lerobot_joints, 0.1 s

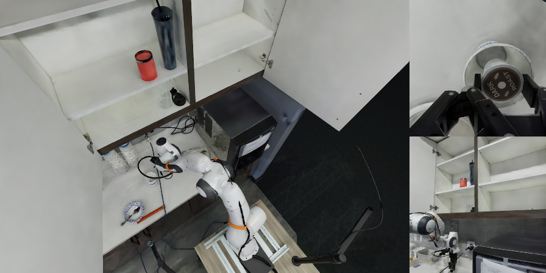R joints 8 38 8 -91 -6 129 86, 679 169 131, 1 0 -100, 94 35 1, 50. Camera -36 291 1530, 47 -30 -83, -53 -85 0
{"j1.pos": 7.5, "j2.pos": 37.6, "j3.pos": 7.8, "j4.pos": -91.2, "j5.pos": -6.3, "j6.pos": 129.1, "j7.pos": 86.3, "grip.pos": 57}

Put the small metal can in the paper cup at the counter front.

{"j1.pos": 7.7, "j2.pos": 38.1, "j3.pos": 7.6, "j4.pos": -92.0, "j5.pos": -6.5, "j6.pos": 130.3, "j7.pos": 86.7, "grip.pos": 45}
